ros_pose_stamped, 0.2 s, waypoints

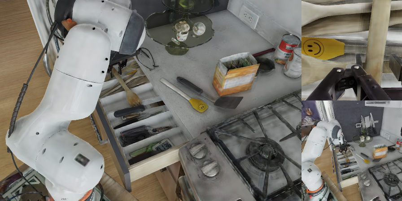R 519 364 -109, -1 -4 -100, -94 34 0, 42. Camera -99 -367 762, 51 42 -75, 65 -76 1
pose: {position: {x: 0.5187, y: 0.3638, z: -0.1087}, orientation: {x: 0.573, y: -0.819, z: 0.011, w: 0.015}}
gripper: {position: 0.0423}

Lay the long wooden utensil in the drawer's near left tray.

pose: {position: {x: 0.5178, y: 0.3624, z: -0.1080}, orientation: {x: 0.571, y: -0.821, z: 0.011, w: 0.015}}
gripper: {position: 0.0418}
